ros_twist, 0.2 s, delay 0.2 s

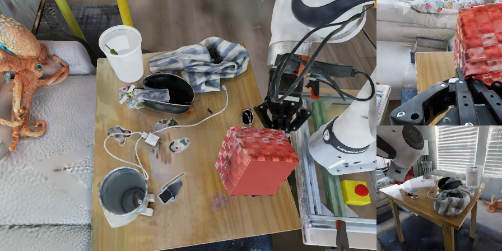R 274 123 124, 4 89 -46, 99 3 15, 3. Camera 461 357 649, 3 -45 -89, -100 -7 0

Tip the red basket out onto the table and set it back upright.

twist: {linear: {x: 0.090, y: -0.055, z: 0.015}, angular: {x: -0.75, y: 0.06, z: 0.31}}
gripper: {position: 0.000}
